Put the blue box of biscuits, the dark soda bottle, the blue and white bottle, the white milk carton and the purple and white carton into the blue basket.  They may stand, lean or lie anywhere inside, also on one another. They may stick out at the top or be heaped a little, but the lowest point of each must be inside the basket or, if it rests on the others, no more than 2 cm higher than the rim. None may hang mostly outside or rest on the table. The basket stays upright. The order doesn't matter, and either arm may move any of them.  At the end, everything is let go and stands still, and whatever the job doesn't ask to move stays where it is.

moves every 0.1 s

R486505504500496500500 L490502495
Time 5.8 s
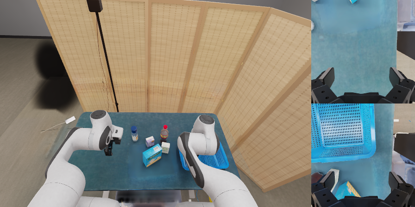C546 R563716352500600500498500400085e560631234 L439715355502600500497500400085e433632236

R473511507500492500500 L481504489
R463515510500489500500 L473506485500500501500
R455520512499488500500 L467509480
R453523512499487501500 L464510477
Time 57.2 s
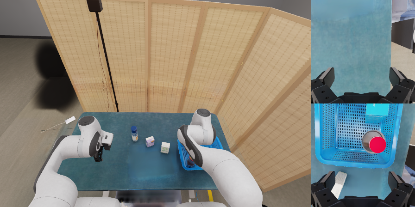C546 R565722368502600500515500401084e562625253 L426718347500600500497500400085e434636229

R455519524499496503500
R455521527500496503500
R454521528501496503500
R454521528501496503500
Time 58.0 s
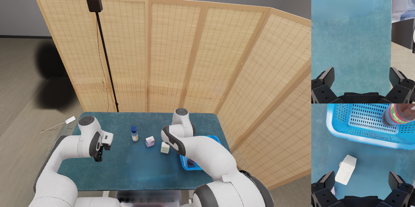C546 R542736379503600500525499403085e559623272 L426718347500600500497500400085e434636229

R454522528501497504500
R454522528500497504500
R454521528500497503500
R453521529500496503500
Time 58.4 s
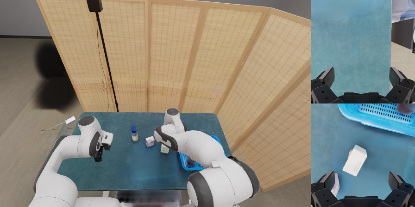C546 R530742384502600500529499404085e556624283 L426718347500600500497500400085e434636229

R453522529500496503500
R454522529500496503500
R454522529501497503500
R455522530501497502500
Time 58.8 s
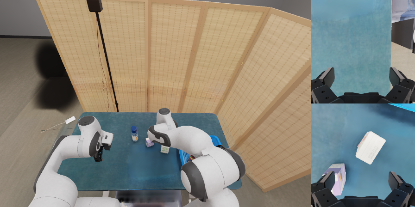C546 R517749390501600499533499406085e552627294 L426718347500600500497500400085e434636229

R456523530501496502500
R457524530501496501500
R460523529501496501500
R469518525501497501500
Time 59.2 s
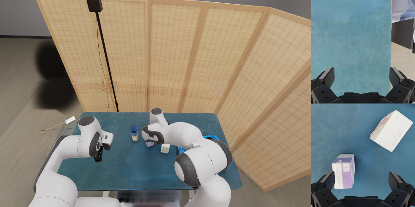C546 R507755395501600499537499407085e548631303 L426718347500600500497500400085e434636229

R476518521
R482517519
R485516516
R486514514502499501500
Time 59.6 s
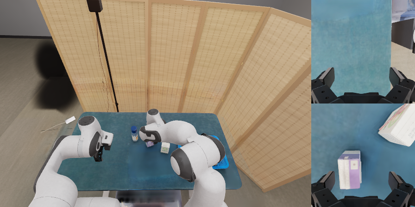C546 R502762398501600498538498408085e545635310 L426718347500600500497500400085e434636229

R487512513
R489509512
R490507512
R490506512
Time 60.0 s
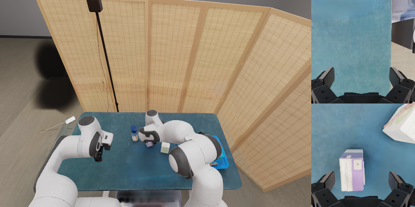C546 R500766399501600498539498408085e544637313 L426718347500600500497500400085e434636229

R490505512
R490505511
R492503510
R494501510
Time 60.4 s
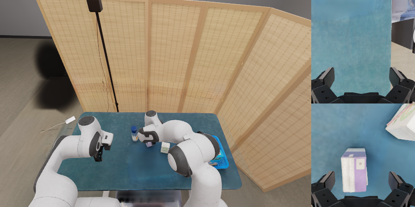C546 R499768400501600498539498408085e543638314 L426718347500600500497500400085e434636229

R495499509
R495498509
R495497509
R496497509
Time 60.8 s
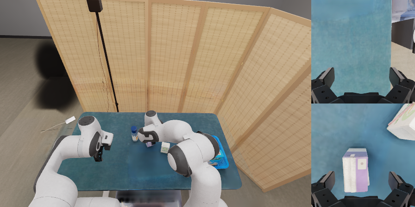C546 R498768400500600499539499408085e543639314 L426718347500600500497500400085e434636229

R496498507
R497499505
R498500502
hold
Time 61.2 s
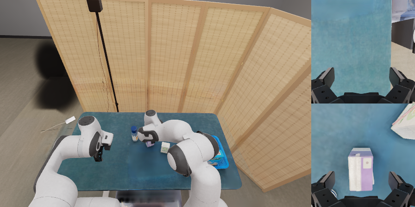C546 R497767402500600500539500408085e543639315 L426718347500600500497500400085e434636229

hold
hold
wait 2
R500503500500498500484
R500506500500497500484
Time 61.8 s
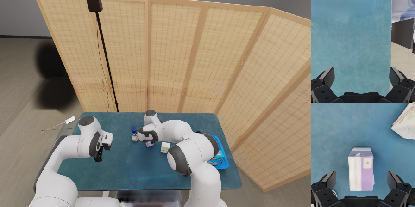C546 R497768402500600500539500408076e542639315 L426718347500600500497500400085e434636229

R500517500500498500488
R500528500
R500528500
R501525500
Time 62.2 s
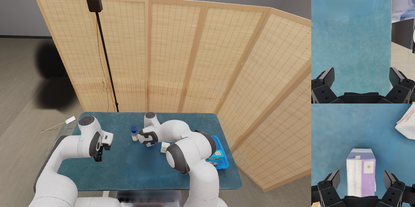C546 R497774402500600500540500409069e542642318 L426718347500600500497500400085e434636229

R501515500500499500460
R501506501500499500460
R502500502500499500460
R502498502500500500460
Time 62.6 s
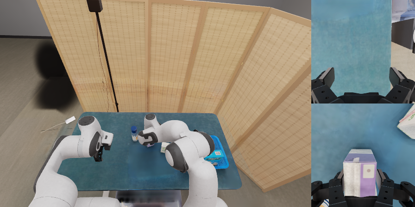C546 R497777402500600500541500409042e541643320 L426718347500600500497500400085e434636229

R502498502500500500460
R502499501500500500462
R502499501500500500462
R502499501500500500462
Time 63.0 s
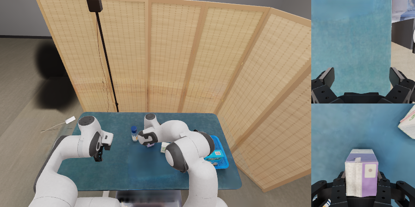C546 R497777402500600500541500409038e541643320 L426718347500600500497500400085e434636229

R502499501
R502499501
R502499501
R502499500
R502499500
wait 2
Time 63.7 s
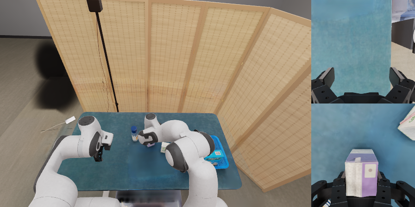C546 R497777402500600500540500408038e541643320 L426718347500600500497500400085e434636229

hold
R499495499
R499490499
R499480499
R499470499
R500456497
R501446495
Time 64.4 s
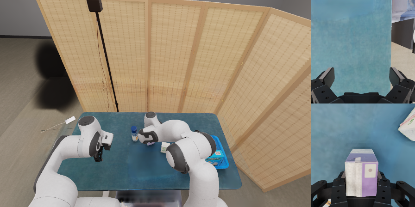C546 R497771404500600502540502408038e542641317 L426718347500600500497500400085e434636229

R500446493
R499450492
R499466490497499501490
R498480490497498501490
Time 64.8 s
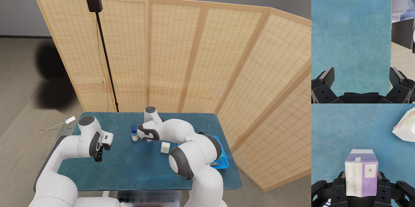C546 R497759405500600503540503408038e544637312 L426718347500600500497500400085e434636229

R499491490496498501490
R499496490496499501490
R499497491496499501490
R498496492497499501490
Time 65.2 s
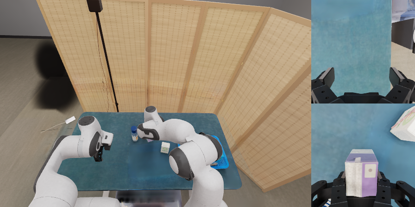C546 R497758403500600501540501409038e544636311 L426718347500600500497500400085e434636229

R499496493
R499495496
R501495498
R502497499
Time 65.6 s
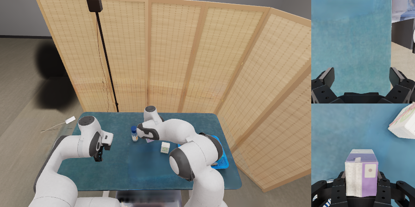C546 R497757402500600500541500409038e544636310 L426718347500600500497500400085e434636229

R502499500
hold
hold
hold
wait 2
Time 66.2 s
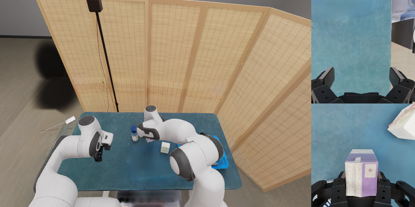C546 R497757402500600500541500409038e544635310 L426718347500600500497500400085e434636229

hold
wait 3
R511487499500496500490
R522474498500493500490
R540461494500487500490
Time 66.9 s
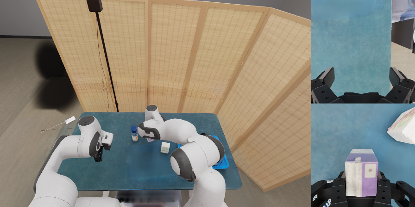C546 R499756402500600500544500410038e545635309 L426718347500600500497500400085e434636229

R554451490500483500490
R558459487500482500490
R556470485500482500490
R552482484500483499490
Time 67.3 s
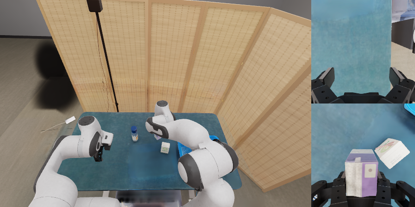C546 R516743401500600500560500420038e551629299 L426718347500600500497500400085e434636229

R537492486500487499490
R537496487500487500490
R538498489500486500490
R545498490500485500490
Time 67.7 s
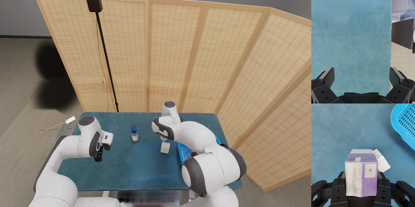C546 R528742398500600499571499430038e554627294 L426718347500600500497500400085e434636229

R537497493501488500490
R538497494501488501490
R539497493501486501490
R543497493501484501490
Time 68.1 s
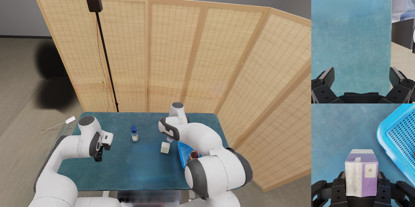C546 R540742396500600498580499440038e556626291 L426718347500600500497500400085e434636229

R536497495502488501490
R537497495502488501490
R538498495502486501490
R543498494502484501490
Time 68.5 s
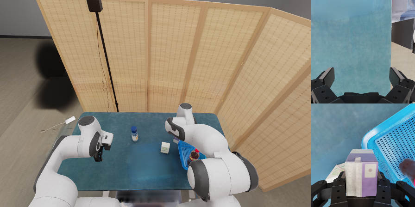C546 R552741394500600498587499451038e558625289 L426718347500600500497500400085e434636229

R535498496502488501490
R537498496502488500490
R538498496502486500490
R543498496502484500490
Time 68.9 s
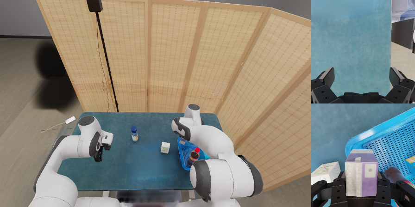C546 R564741392500600498593499464038e560625287 L426718347500600500497500400085e434636229

R536498497503488500490
R539499497503488500490
R540500496503486500490
R545501496503484500490
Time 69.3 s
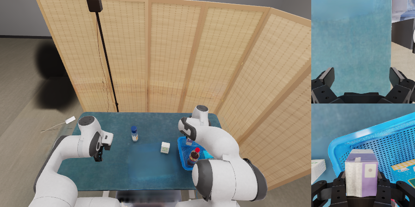C546 R575741390499600498597500476038e562625286 L426718347500600500497500400085e434636229

R537501498502487500490
R538506498502488500490
R538510499502487499490
R542515499502485499490
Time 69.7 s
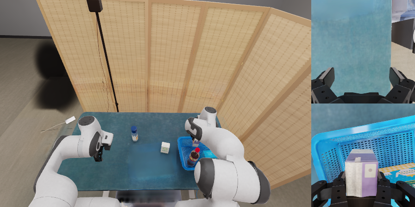C546 R587742388499600498599501490038e564625286 L426718347500600500497500400085e434636229

R535515501502488499490
R532524502502490499490
R529532503502490499490
R530540503502490499490
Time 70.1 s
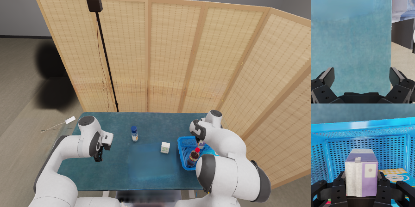C546 R595746386499600498600501499038e565625288 L426718347500600500497500400085e434636229

R524534504502492499490
R518539505501495499490
R512540507502497499490
R509541507502498500490
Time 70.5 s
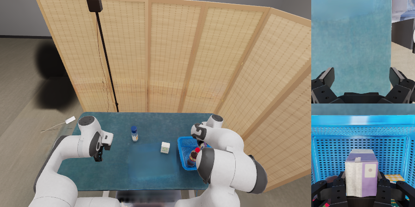C546 R600758386499600498600501506038e568628295 L426718347500600500497500400085e434636229

R508540507
R508529506
R507524507
R506520507
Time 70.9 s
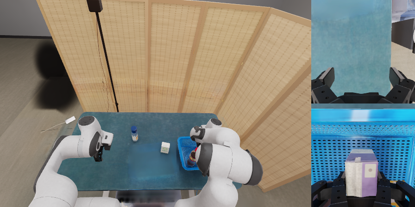C546 R601767385499600498600501506038e569630301 L426718347500600500497500400085e434636229

R505518508502499499490
R505517508
R504516507
R504514508
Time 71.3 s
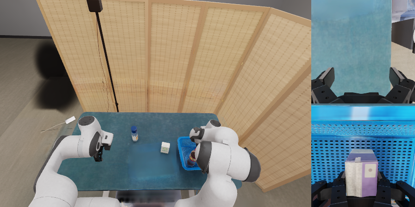C546 R601771385499600498600501507038e569631304 L426718347500600500497500400085e434636229

R504514508
R504514508
R504513508
R504510508
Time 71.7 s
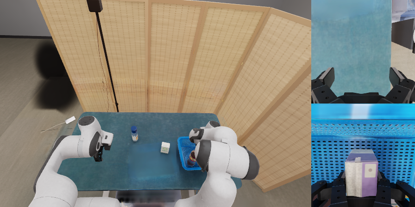C546 R601773385499600498600501507038e570632306 L426718347500600500497500400085e434636229

R504508508
R504505508
R504504508
R504504508
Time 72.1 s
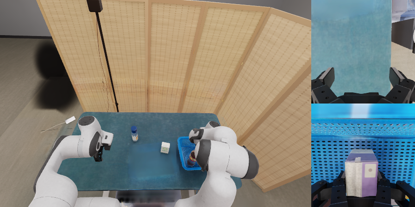C546 R601774385499600498600501507038e570633307 L426718347500600500497500400085e434636229

R504504508
R504504507
R503503505
R502502504
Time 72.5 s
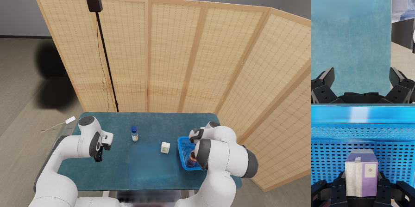C546 R602775387499600500600501507038e570633308 L426718347500600500497500400085e434636229

R501501503
hold
hold
hold
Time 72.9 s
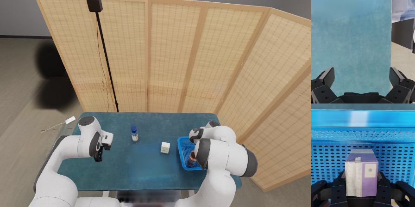C546 R602775388500600500600500507038e570634308 L426718347500600500497500400085e434636229

hold
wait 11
R500499499500500500524
R500499499500500500524
R500499499500500500524
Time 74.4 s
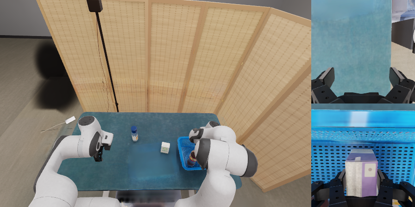C546 R602775388500600500600500507049e570634308 L426718347500600500497500400085e434636229

R500499498500500500516
R500500498500500500508
R499500498
R499501498
R499501498
R499501498
R499500498
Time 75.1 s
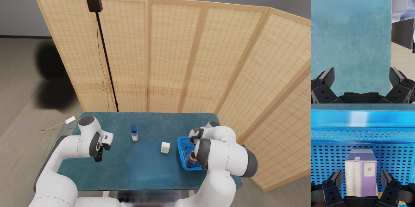C546 R602775388500600500600500507061e570633308 L426718347500600500497500400085e434636229

hold
hold
R500485500
R500470501
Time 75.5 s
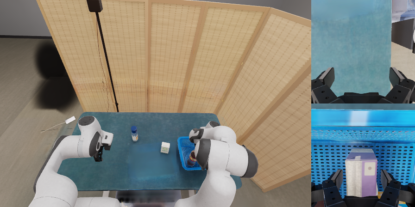C546 R602774388500600501600500507061e570633307 L426718347500600500497500400085e434636229

R495451501500497500500
R490436501499494500500
R478443503498488499524
R467455506498482498524
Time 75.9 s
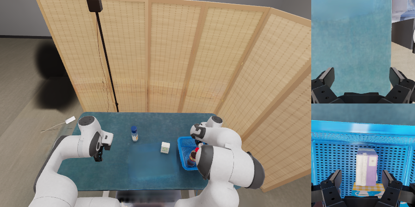C546 R599758389498600502599501514068e568628298 L426718347500600500497500400085e434636229

R470474505498484498521
R466489504497482498512
R465498503497480498500
R461501503497477498500
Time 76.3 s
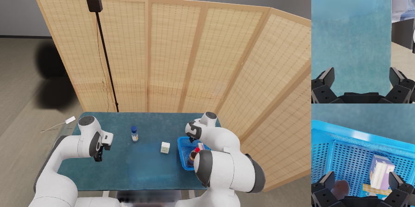C546 R589753392498600503596501529085e565627293 L426718347500600500497500400085e434636229

R456500503497475498500
R455499502497474498500
R454498501497474497500
R455498499498474497500
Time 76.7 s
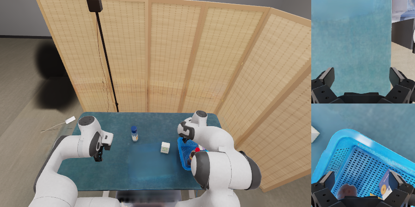C546 R572754394498600502584501555085e562627294 L426718347500600500497500400085e434636229

R456498498498474497500
R456498496498474498500
R456497495498475498500
R456497494498475497500
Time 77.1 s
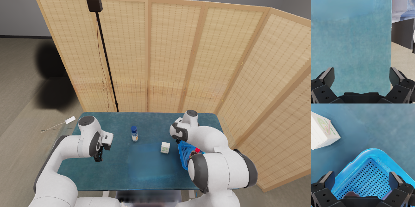C546 R557753394498600501567500574085e560626293 L426718347500600500497500400085e434636229

R456497493498475497500
R456498491498474497500
R457499490498474497500
R458502489499475497500
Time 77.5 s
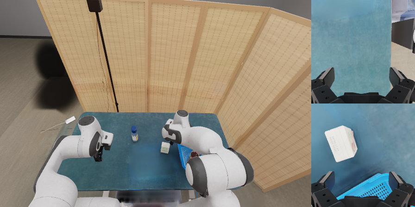C546 R542753392498600501546500589085e557626292 L426718347500600500497500400085e434636229

R462504490499477497500
R472504491499481497500
R482510494499486497500
R489515497500490498500
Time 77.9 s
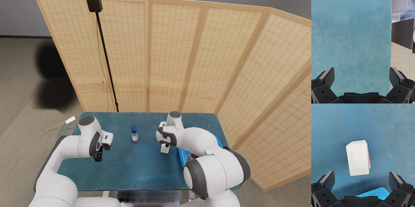C546 R533754389498600500529501596085e555626292 L426718347500600500497500400085e434636229

R493518499500492498500
R494520502500494498500
R494519503500495498500
R493518504501495498500
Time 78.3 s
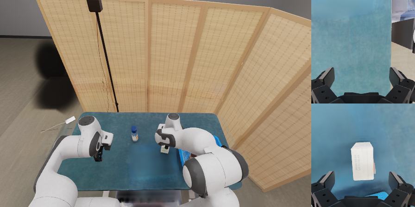C546 R531758387498600499524502597085e555627294 L426718347500600500497500400085e434636229

R494516505501495498500
R494515505501496498500
R494515504501496498500
R495513505501496498500
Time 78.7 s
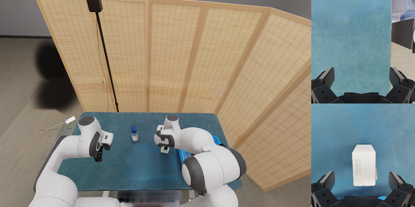C546 R530760387499600499521501598085e554628296 L426718347500600500497500400085e434636229

R496511505501497498500
R497508505
R498507505
R499506506
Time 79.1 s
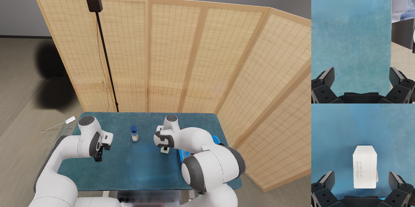C546 R529761387499600499520501598085e554628297 L426718347500600500497500400085e434636229

R499506506
R499506505
R499504504
R499502504
